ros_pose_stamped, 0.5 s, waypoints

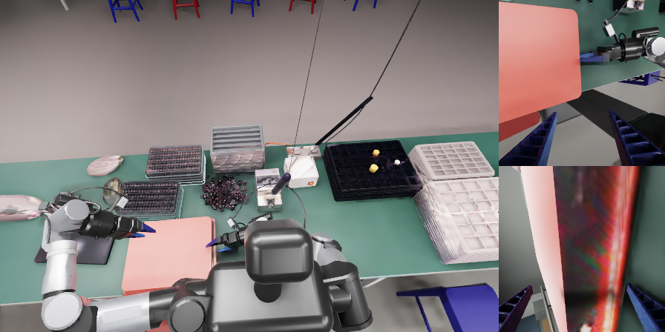R 283 204 59, -4 91 -42, 1 -42 -91, 103. L 260 407 371, 14 -56 -82, 1 -82 57, 61. Camera -107 40 1315, 56 -2 -83, -7 -100 -2
right_pose: {position: {x: 0.2833, y: 0.2039, z: 0.0591}, orientation: {x: -0.842, y: -0.017, z: 0.016, w: 0.539}}
right_gripper: {position: 0.1032}
left_pose: {position: {x: 0.2600, y: 0.4065, z: 0.3710}, orientation: {x: 0.952, y: 0.023, z: 0.065, w: 0.297}}
left_gripper: {position: 0.0606}

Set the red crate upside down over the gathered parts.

right_pose: {position: {x: 0.2817, y: 0.1717, z: 0.1011}, orientation: {x: -0.846, y: -0.014, z: 0.021, w: 0.533}}
right_gripper: {position: 0.1034}
left_pose: {position: {x: 0.2598, y: 0.4062, z: 0.3712}, orientation: {x: 0.952, y: 0.023, z: 0.065, w: 0.298}}
left_gripper: {position: 0.0612}
